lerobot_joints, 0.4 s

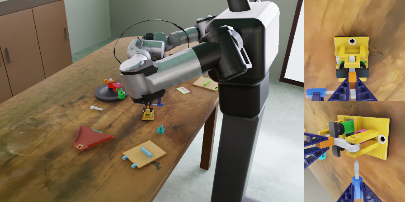R joints -63 -36 57 -79 -106 71 -75, 304 42 49, -30 63 -71, 31 -64 -70, 11. L joints -62 53 -56 -116 71 86 -100, 328 102 63, 4 -8 -100, 90 44 0, 9. Camera -241 1130 788, 40 -76 -51, -88 -47 0
{"right_j1.pos": -62.6, "right_j2.pos": -35.9, "right_j3.pos": 57.2, "right_j4.pos": -78.9, "right_j5.pos": -105.6, "right_j6.pos": 70.9, "right_j7.pos": -74.7, "right_grip.pos": 11, "left_j1.pos": -61.6, "left_j2.pos": 53.1, "left_j3.pos": -55.8, "left_j4.pos": -116.4, "left_j5.pos": 71.0, "left_j6.pos": 86.1, "left_j7.pos": -100.0, "left_grip.pos": 9}

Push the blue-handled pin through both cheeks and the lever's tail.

{"right_j1.pos": -62.6, "right_j2.pos": -35.9, "right_j3.pos": 57.2, "right_j4.pos": -78.9, "right_j5.pos": -105.6, "right_j6.pos": 70.9, "right_j7.pos": -74.7, "right_grip.pos": 0, "left_j1.pos": -64.8, "left_j2.pos": 49.6, "left_j3.pos": -57.6, "left_j4.pos": -112.7, "left_j5.pos": 71.8, "left_j6.pos": 90.2, "left_j7.pos": -100.8, "left_grip.pos": 0}
